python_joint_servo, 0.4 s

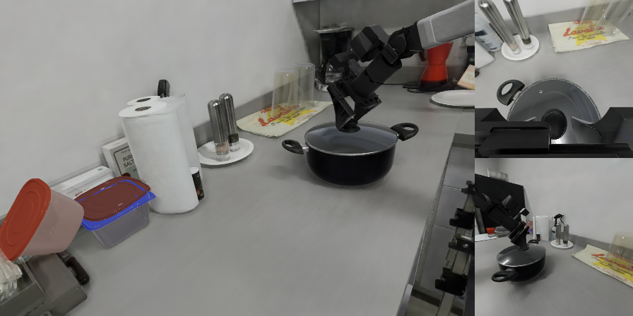R joints -17 116 95 -25 0 0, 501 -147 150, 67 -19 -72, -28 -96 -1, 74. Camera 238 593 442, 62 -65 -44, -76 -64 -14
arm.servo_j([-0.289, 2.021, 1.659, -0.445, -0.008, 0.002])
arm.gripper.move(0.074)

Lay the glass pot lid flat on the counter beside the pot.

arm.servo_j([-0.289, 2.021, 1.659, -0.445, -0.010, 0.002])
arm.gripper.move(0.016)
